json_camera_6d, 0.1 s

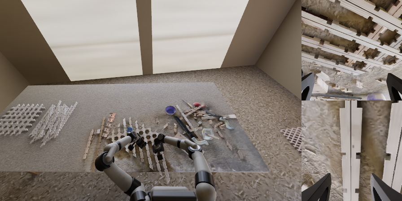R 92 478 1176, 31 64 70, -94 34 10, 47. L -79 385 1155, 33 46 83, -63 -54 55, 87. Camera 1239, -3 -69 -72
{"right": {"position": [0.092, 0.478, 1.176], "rotation": [0.170, 0.688, -0.706, -0.935, 0.339, 0.104], "gripper": 0.047}, "left": {"position": [-0.079, 0.385, 1.155], "rotation": [-0.702, 0.704, -0.111, -0.633, -0.544, 0.550], "gripper": 0.087}}

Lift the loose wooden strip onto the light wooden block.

{"right": {"position": [0.096, 0.489, 1.186], "rotation": [0.171, 0.686, -0.707, -0.933, 0.343, 0.107], "gripper": 0.048}, "left": {"position": [-0.079, 0.385, 1.155], "rotation": [-0.702, 0.704, -0.111, -0.633, -0.544, 0.550], "gripper": 0.087}}
